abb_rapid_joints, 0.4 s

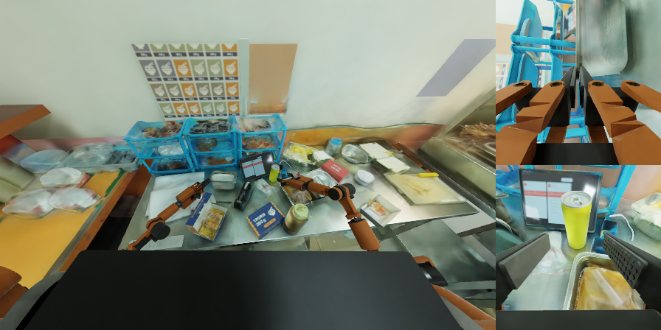R joints 118 -67 -108 -91 42 57 -13, 581 -215 111, 71 41 -57, 49 -87 0, 71. L joints -76 -72 118 -106 -24 4 101, 551 236 102, 84 -52 -16, -17 2 -98, 4. Torso joints 42. Base. Camera 56 -1 771, 69 0 -73, 0 -100 1
T_ROB_R: MoveAbsJ [118.4,-66.6,-108.4,-91.0,42.2,56.6,-12.6], vmax, fine, tool0;
T_ROB_R: g_MoveTo 70.9;
T_ROB_L: MoveAbsJ [-75.7,-71.6,117.9,-105.9,-24.3,3.5,101.1], vmax, fine, tool0;
T_ROB_L: g_MoveTo 3.9;
Set_torso [42.0];
Set_base [0.0,0.0,0.0];

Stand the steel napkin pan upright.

T_ROB_R: g_MoveTo 72.6;
T_ROB_L: MoveAbsJ [-74.9,-69.3,121.9,-100.1,-24.4,-10.2,102.8], vmax, fine, tool0;
T_ROB_L: g_MoveTo 0.0;
